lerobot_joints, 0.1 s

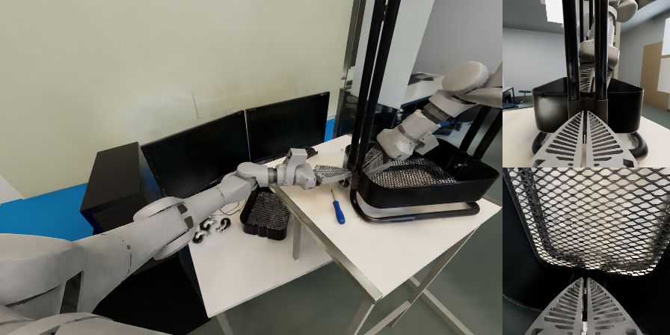R joints 60 -35 -146 -55 -116 -24 -62, 647 -176 103, 8 51 -85, -96 -20 -21, 5. L joints 6 22 55 -52 -45 -14 -54, 642 -131 105, 22 -97 -7, -98 -22 0, 3. Base. Head 13 36. Camera 46 35 547, 79 22 -58, 20 -98 -9
{"right_j1.pos": 60.0, "right_j2.pos": -34.6, "right_j3.pos": -146.3, "right_j4.pos": -55.4, "right_j5.pos": -115.9, "right_j6.pos": -23.8, "right_j7.pos": -61.6, "right_grip.pos": 4, "left_j1.pos": 5.9, "left_j2.pos": 22.0, "left_j3.pos": 55.3, "left_j4.pos": -51.6, "left_j5.pos": -45.3, "left_j6.pos": -13.9, "left_j7.pos": -54.0, "left_grip.pos": 2, "forward.pos": 0.0, "left.pos": 0.0, "turn_left.pos": 0.0, "pan.pos": 12.7, "tilt.pos": 36.2}

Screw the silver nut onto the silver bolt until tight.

{"right_j1.pos": 60.8, "right_j2.pos": -33.5, "right_j3.pos": -147.9, "right_j4.pos": -55.2, "right_j5.pos": -114.5, "right_j6.pos": -24.6, "right_j7.pos": -61.2, "right_grip.pos": 3, "left_j1.pos": 5.9, "left_j2.pos": 22.0, "left_j3.pos": 55.3, "left_j4.pos": -51.6, "left_j5.pos": -45.3, "left_j6.pos": -13.9, "left_j7.pos": -54.0, "left_grip.pos": 3, "forward.pos": 0.0, "left.pos": 0.0, "turn_left.pos": 0.0, "pan.pos": 12.8, "tilt.pos": 36.3}
